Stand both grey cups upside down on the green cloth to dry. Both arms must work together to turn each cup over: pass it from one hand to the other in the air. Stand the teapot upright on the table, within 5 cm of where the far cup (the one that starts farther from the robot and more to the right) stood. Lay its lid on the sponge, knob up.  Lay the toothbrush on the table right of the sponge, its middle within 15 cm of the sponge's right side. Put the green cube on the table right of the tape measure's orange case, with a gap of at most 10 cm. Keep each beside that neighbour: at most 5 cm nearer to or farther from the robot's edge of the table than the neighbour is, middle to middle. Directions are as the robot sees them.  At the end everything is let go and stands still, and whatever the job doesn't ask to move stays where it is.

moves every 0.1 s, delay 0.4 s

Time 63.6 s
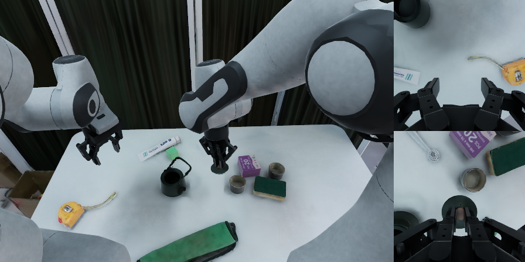C542 R514663387510598482580481442011e554532312 L424653387500600500435500424062e433528288

R545492494509500505490 L537517540501501501500
R544494495510500505490 L537517540501501501500
R543496495510500505490 L537517540501501501500
R541501496510500505490 L538519540501501501500
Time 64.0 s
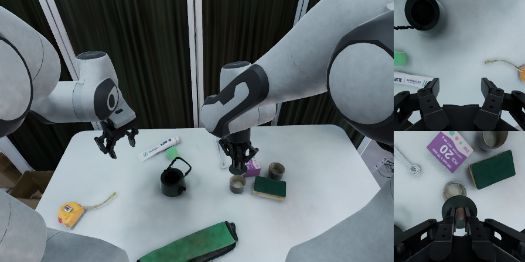C542 R531664385507599486580486442011e557530304 L436655396501600499431500428062e435528297

R540506496509499504490 L538520540501501501500
R538510497509499504490 L538521539
R527517499508499503490 L538524539501500501500
R517523501507499503490 L538527539501501500500
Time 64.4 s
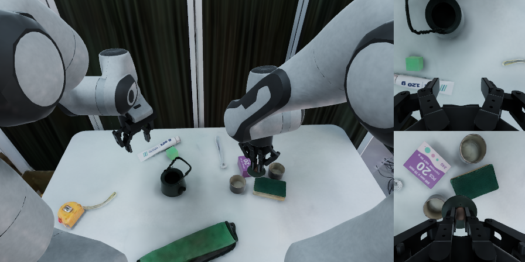C542 R546665384504599491580491440011e560529299 L446658405501600499428500431062e439530307

R508528503506499502490 L537529538
R501526506505499502490 L532533534501500500500
R499521507504499501490 L526534530501500500500
R499514509504499501490 L521533526
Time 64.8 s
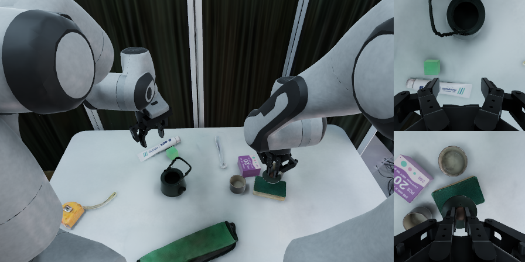C542 R558671382502600495580496440011e562529300 L457661413500600499425500434062e444533317

R500509510504499501490 L517530522501499500500
R500504511504499501490 L514524519
R500501511505499501490 L511521516
R500499512505499500490 L508519513
